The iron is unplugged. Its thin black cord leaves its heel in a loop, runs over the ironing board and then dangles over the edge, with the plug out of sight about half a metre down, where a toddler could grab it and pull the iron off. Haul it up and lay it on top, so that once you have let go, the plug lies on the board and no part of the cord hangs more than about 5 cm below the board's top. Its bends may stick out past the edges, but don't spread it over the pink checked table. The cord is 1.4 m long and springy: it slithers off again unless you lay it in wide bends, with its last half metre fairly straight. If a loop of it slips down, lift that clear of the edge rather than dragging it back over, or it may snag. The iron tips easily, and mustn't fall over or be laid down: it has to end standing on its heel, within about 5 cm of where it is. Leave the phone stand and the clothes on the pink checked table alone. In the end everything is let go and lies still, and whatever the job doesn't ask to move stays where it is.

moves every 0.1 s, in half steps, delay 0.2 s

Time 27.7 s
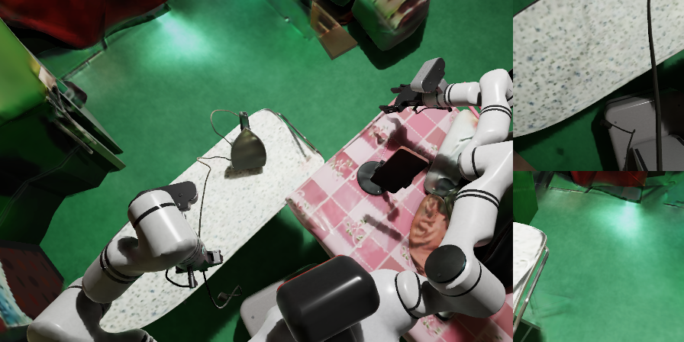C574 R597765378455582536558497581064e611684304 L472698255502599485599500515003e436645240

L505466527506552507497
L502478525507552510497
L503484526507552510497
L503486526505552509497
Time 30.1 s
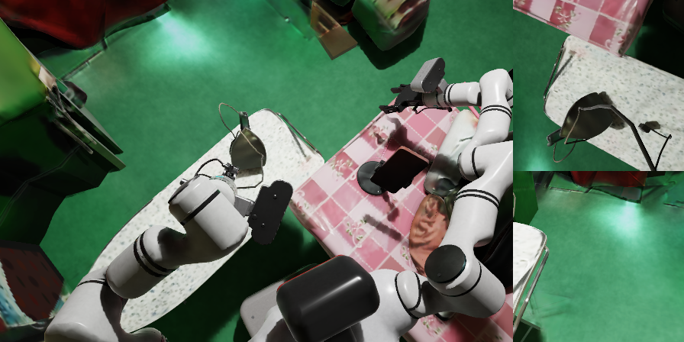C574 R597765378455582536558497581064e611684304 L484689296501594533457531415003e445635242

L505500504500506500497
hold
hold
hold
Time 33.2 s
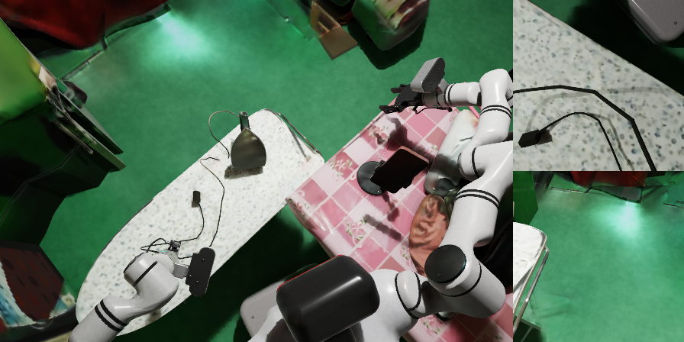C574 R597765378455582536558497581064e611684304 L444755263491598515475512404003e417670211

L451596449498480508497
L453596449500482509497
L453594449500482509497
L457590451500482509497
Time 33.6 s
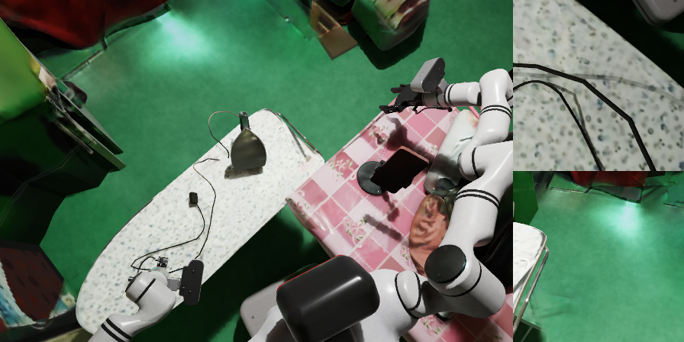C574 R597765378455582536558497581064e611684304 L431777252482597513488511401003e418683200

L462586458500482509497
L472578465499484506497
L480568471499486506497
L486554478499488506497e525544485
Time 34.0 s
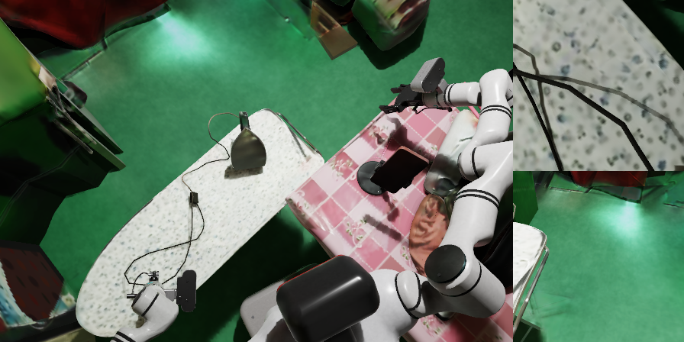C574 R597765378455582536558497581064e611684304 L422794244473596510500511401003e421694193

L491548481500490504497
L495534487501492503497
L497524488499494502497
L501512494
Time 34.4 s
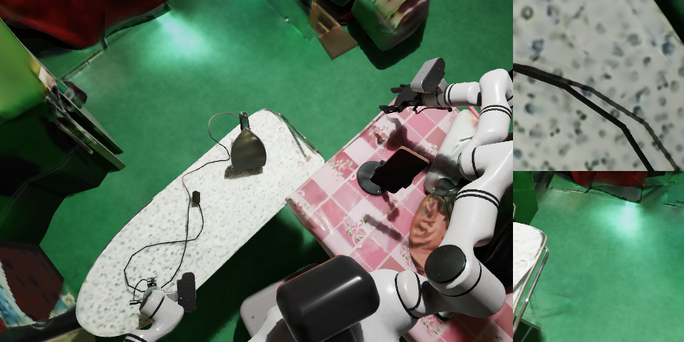C574 R597765378455582536558497581064e611684304 L418803240468594508507511401003e425701191

L504506497
L504502497
hold
hold
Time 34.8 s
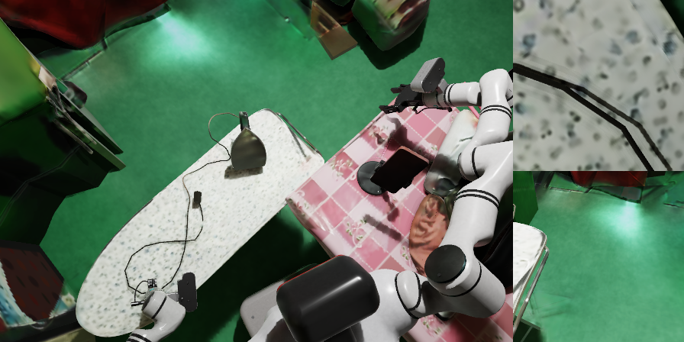C574 R597765378455582536558497581064e611684304 L418804240468594507508511401003e426702191

hold
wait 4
L500500500500500500514
L500498500500500500511
L500498500500500500523
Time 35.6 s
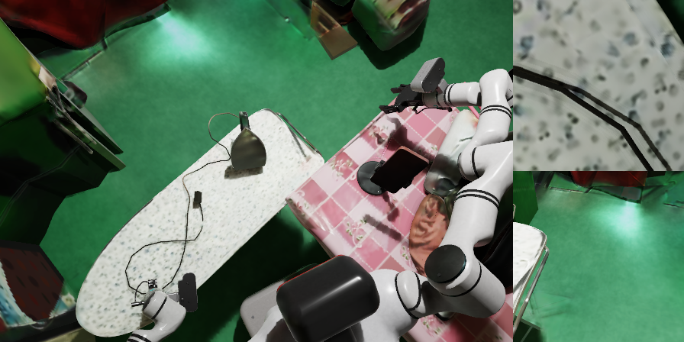C574 R597765378455582536558497581064e611684304 L419805239468594507509511401005e426702191

L498496499500500500515
L498496499500500500522
L500496500500500500514
L504486500500500500509
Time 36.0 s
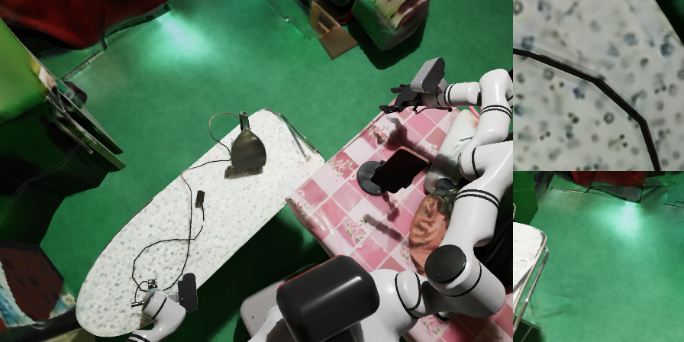C574 R597765378455582536558497581064e611684304 L419804239468594508508511401028e426702191

L507476499
L505460498
L505448498
L506430505510498489500
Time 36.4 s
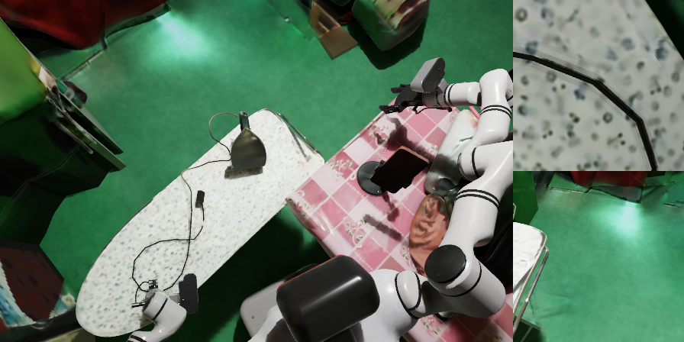C574 R597765378455582536558497581064e611684304 L420800239468595508508511401039e424698189

L508418511516498479500
L501418507519496474500
L503422508521494468500
L502422510523494469500
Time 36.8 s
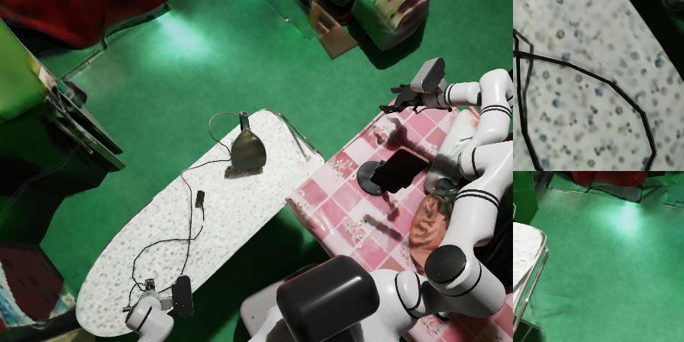C574 R597765378455582536558497581064e611684304 L423784241482597517511519402039e421685182

L502422510523494469500
L501432507520492472500
L499440506516490474500e520454463
L503458504511494481500e516482470
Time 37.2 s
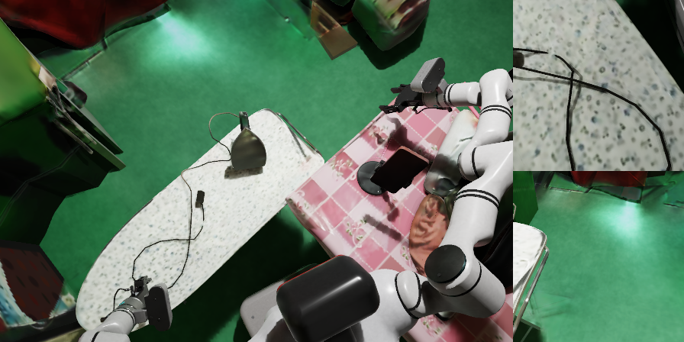C574 R597765378455582536558497581064e611684304 L425769244503594533519532407039e421668171

L505470503509494485500
L505486498504498491500
L499496497
hold
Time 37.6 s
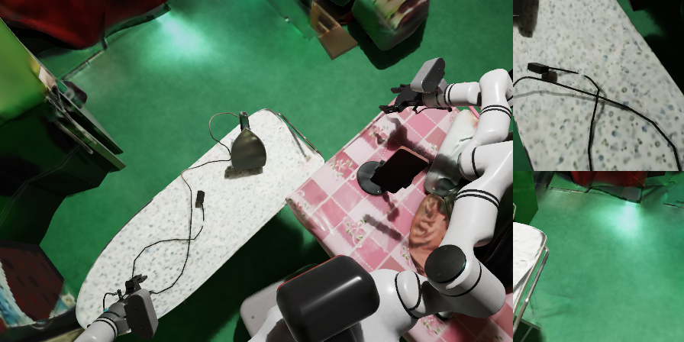C574 R597765378455582536558497581064e611684304 L426762245512591540525536410039e424663167

hold
hold
hold
L507506514499492497490
L513510528498482495490
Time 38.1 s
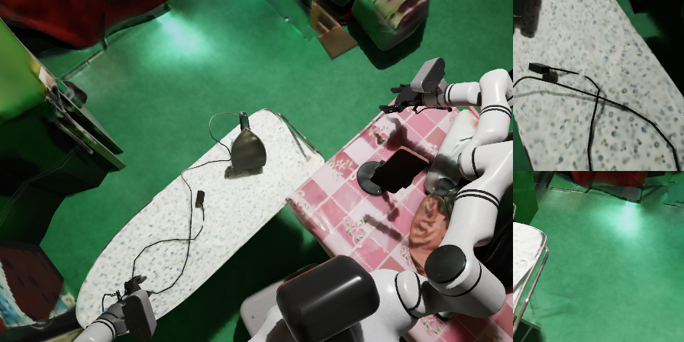C574 R597765378455582536558497581064e611684304 L426762245512591540525536410039e424664167

L525516551499476488493
L530520564498468486500
L539526582496460480500
L546530594495454478500
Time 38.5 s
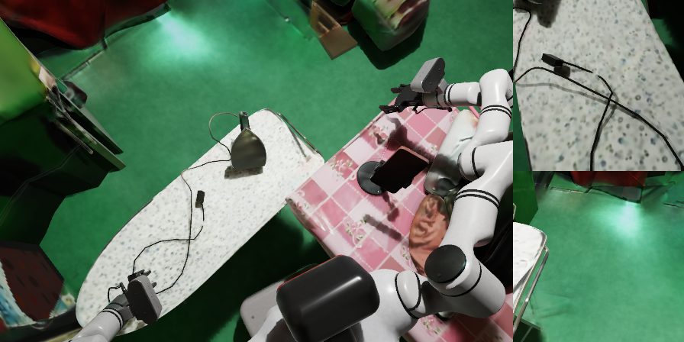C574 R597765378455582536558497581064e611684304 L429766253511591539547530417030e421669174

L550532601497452479500
L551534599497454479500e501586584
L552536597495452478500e512588587
L554534598496450476500
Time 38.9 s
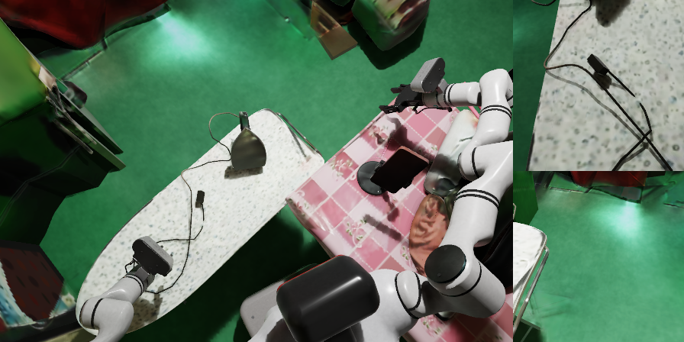C574 R597765378455582536558497581064e611684304 L436772269511591540576518438030e418680187

L556532599496450476500
L555536596494450475500
L551538585497466483500
L543538573498480490500
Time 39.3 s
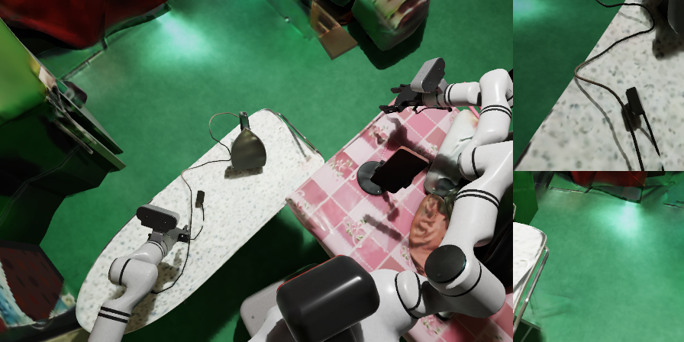C574 R597765378455582536558497581064e611684304 L444779288511591540596500473030e422695204

L533534553498492495500
L526526539502498496500
L515512520
L507504508
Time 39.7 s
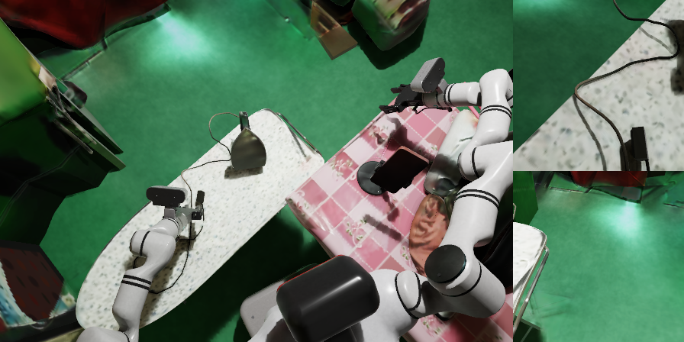C574 R597765378455582536558497581064e611684304 L451787302511591540599493488030e429702218

hold
hold
hold
L506510511
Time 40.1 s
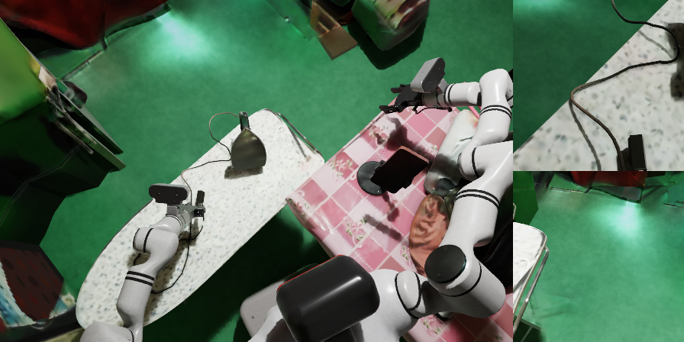C574 R597765378455582536558497581064e611684304 L452788303512591541599493488030e431703220

L508524521
L512538530
L516546536
L519542531
L518536524
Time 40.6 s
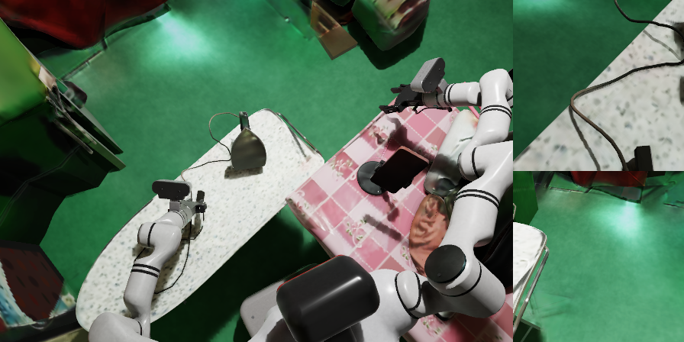C574 R597765378455582536558497581064e611684304 L452795308511591541599493488030e435705224

L513530515
L510524511
L507510508500502500470
L505500504500500500470
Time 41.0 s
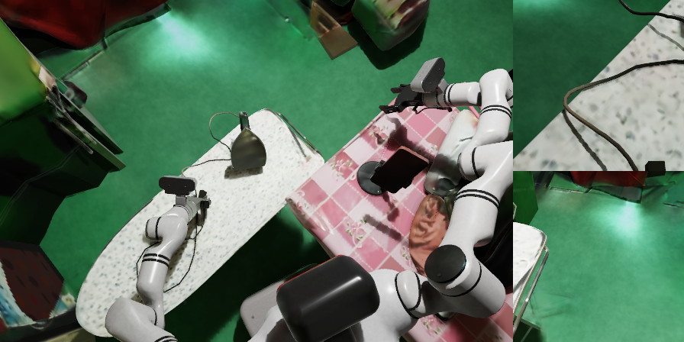C574 R597765378455582536558497581064e611684304 L454801311511591541599493487030e440708229

L501498503500500500481
L500500500500500500485
L502500501500500500485
L502500501500500500485
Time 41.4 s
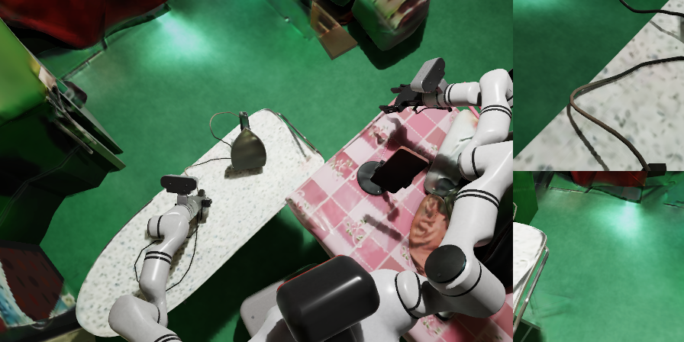C574 R597765378455582536558497581064e611684304 L454802312511591540599493487016e441708230

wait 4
L503500504501490498490
L507500510500480496490
L513502515500472496490
L515502520503464495490
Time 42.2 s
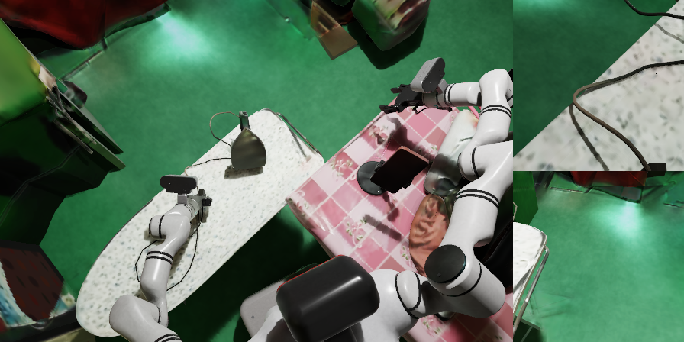C574 R597765378455582536558497581064e611684304 L455802313510591541600492495016e442709230

L519502522503464495490
L519502522503464495490
L520504523503462495490
L521506521501462494490
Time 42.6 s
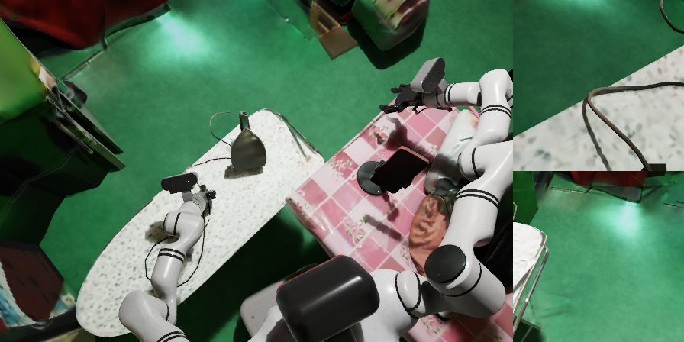C574 R597765378455582536558497581064e611684304 L457802317502590544597487521016e446710232

L520508518500468496490
L523508517502474496490
L518506513502480496490
L515504509500486496490
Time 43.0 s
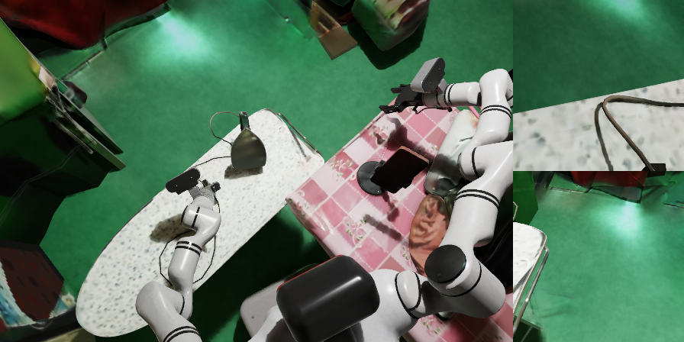C574 R597765378455582536558497581064e611684304 L459804321493589544587484546016e453712236

L511504505499494497490
L508502502
L506500501
L504500500
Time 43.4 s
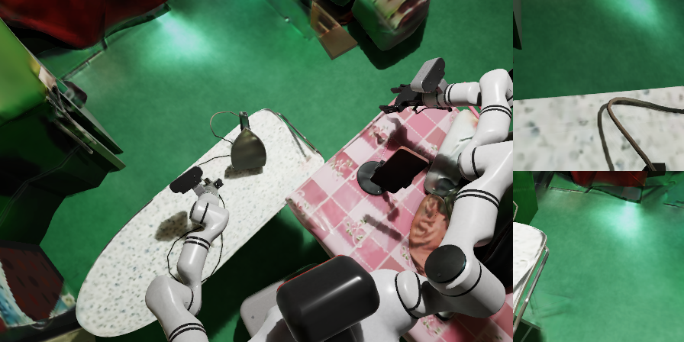C574 R597765378455582536558497581064e611684304 L461804322491590544583483553016e457712238

L504500500
L504502500
hold
hold
hold
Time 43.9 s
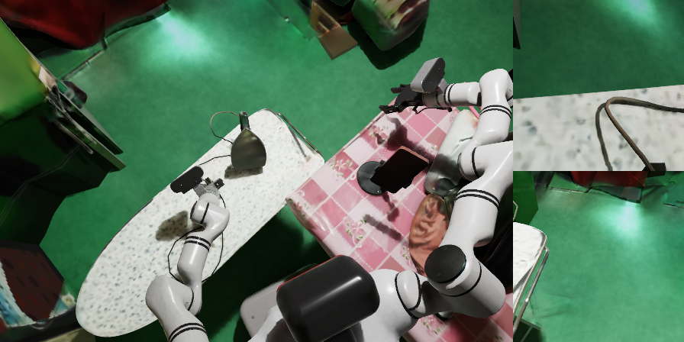C574 R597765378455582536558497581064e611684304 L461804322491590544583482553016e457712238

L498500504500506500490
L495498506500514500490
L489498510501516498490
L482498511500516500490
L481496509501510503490
L482496505501506503490
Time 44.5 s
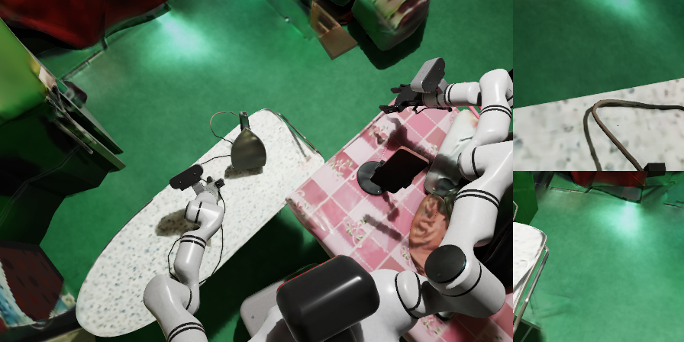C574 R597765378455582536558497581064e611684304 L462804324498590544589481542016e456711239

L489498506500508500490
L489498504
L489496504
L493498501
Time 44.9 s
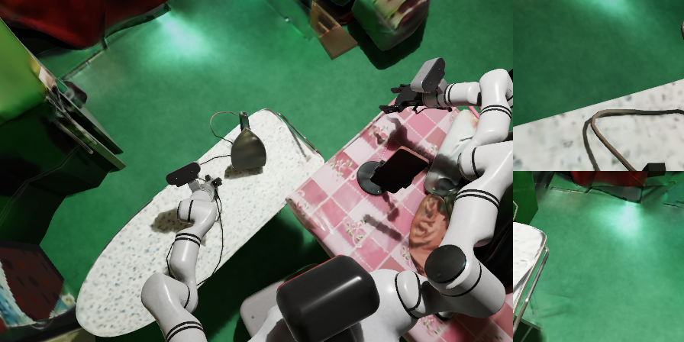C574 R597765378455582536558497581064e611684304 L461804325500590544591482538016e456710240

L493498501
L493498501
L493498501
L494500499
L496500500
hold
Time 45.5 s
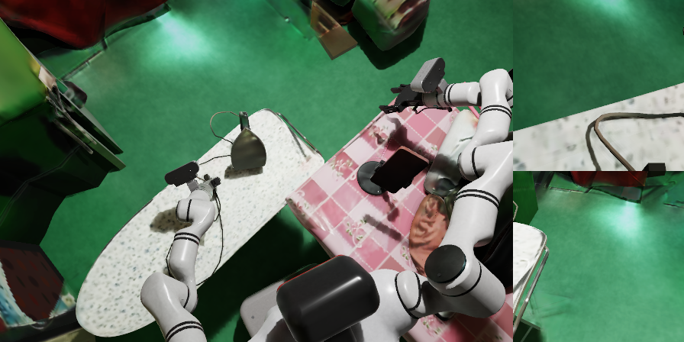C574 R597765378455582536558497581064e611684304 L460804325499590544591482538016e456710240

hold
hold
hold
L500498500502500501514
L500498500502500501507
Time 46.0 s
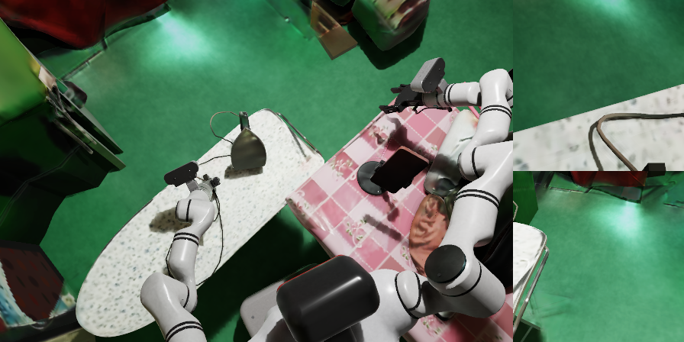C574 R597765378455582536558497581064e611684304 L459804325499590544591482538016e455710240

L499500497500500500517
L499498497500500500511
L501496498500500500522
L501498498500500500516
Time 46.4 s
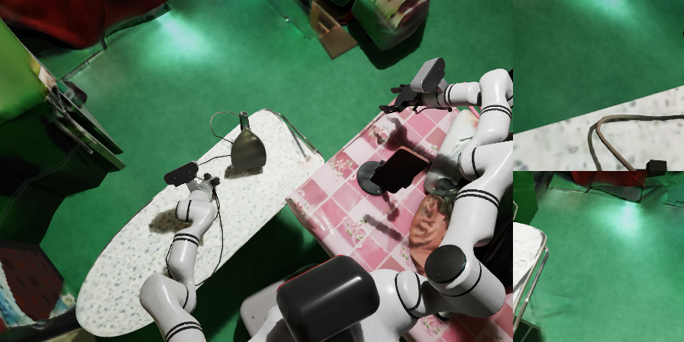C574 R597765378455582536558497581064e611684304 L459803325499589545591482538032e455710239

L501490494500500500509
L501480489e473492492
L496464480e458490481
L493448472
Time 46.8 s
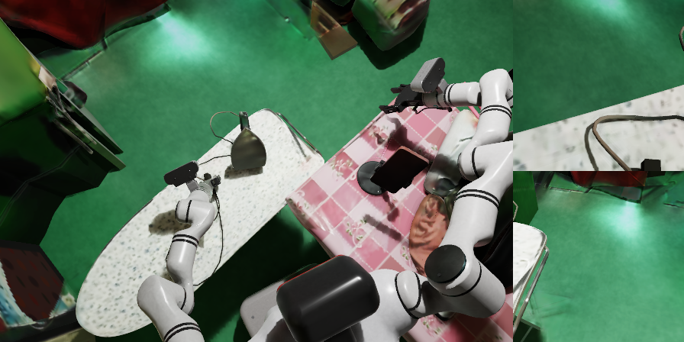C574 R597765378455582536558497581064e611684304 L460801325500589545591481538047e452709238

L492428461
L492414452
L488406450
L488402450
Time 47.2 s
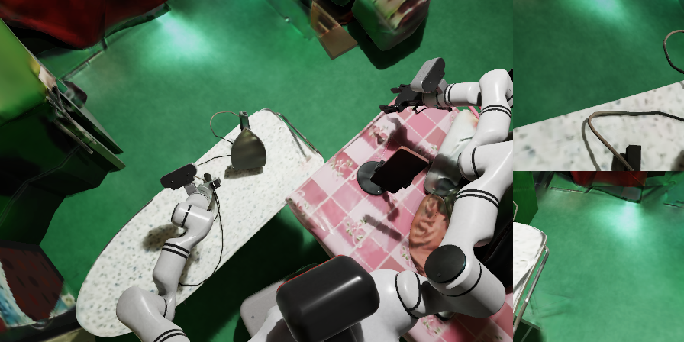C574 R597765378455582536558497581064e611684304 L461789319501589545591481537047e443707233

L492418456
L491436463e479488484
L492466479e493498490
L497492492
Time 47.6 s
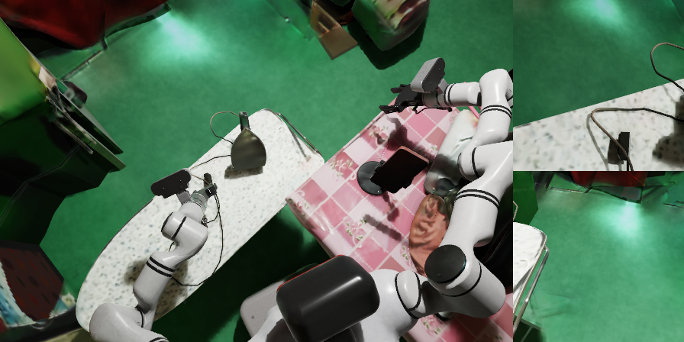C574 R597765378455582536558497581064e611684304 L460769310500589545591481537047e434702228

L500502496
hold
hold
hold
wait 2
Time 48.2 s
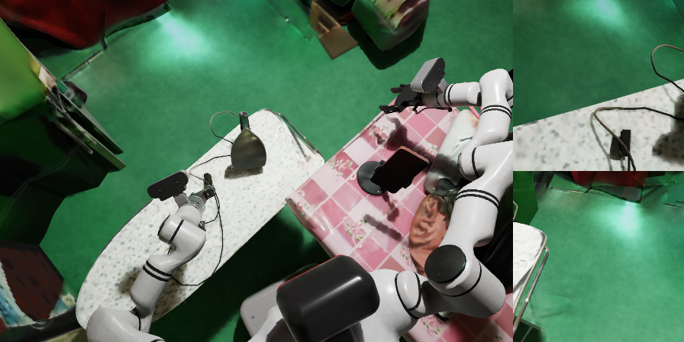C574 R597765378455582536558497581064e611684304 L459768309499589545591482538047e434702227

hold
hold
hold
hold
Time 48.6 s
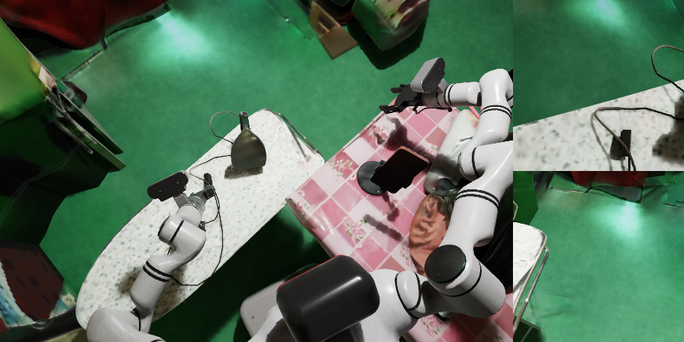C574 R597765378455582536558497581064e611684304 L459768309499589545591482538047e434702227

hold
hold
hold
hold
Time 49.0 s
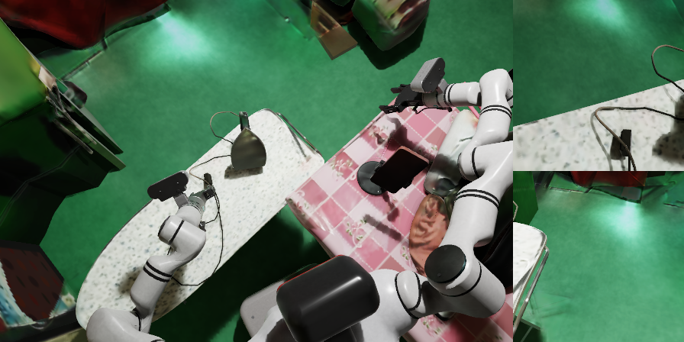C574 R597765378455582536558497581064e611684304 L459768309499589545591482538047e434702227

done
